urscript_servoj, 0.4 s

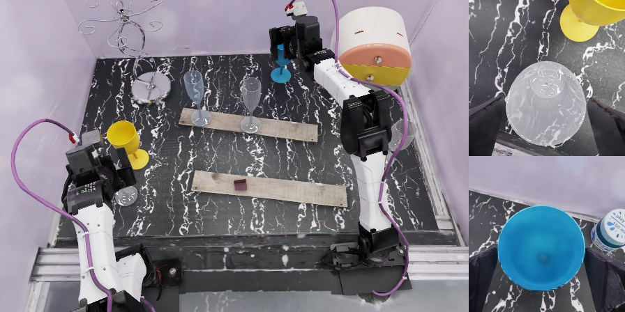R joints 12 135 117 -4 0 1, 656 -164 156, 90 19 -39, 21 -98 0, 91. L joints 16 49 41 -38 0 0, 231 373 138, 66 20 -72, 28 -96 -1, 90. Camera -174 47 962, 47 -1 -88, -8 -100 -3
servoj([0.2092, 2.3590, 2.0373, -0.0785, -0.0016, 0.0139]) # right
rq_move(1) # right
servoj([0.2773, 0.8532, 0.7117, -0.6617, -0.0062, 0.0035]) # left
rq_move(2) # left

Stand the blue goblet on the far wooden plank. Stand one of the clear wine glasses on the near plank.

servoj([0.2086, 2.4274, 2.0620, -0.0403, -0.0066, 0.0087]) # right
rq_move(0) # right
servoj([0.2775, 0.8761, 0.6746, -0.5844, 0.0008, 0.0096]) # left
rq_move(0) # left
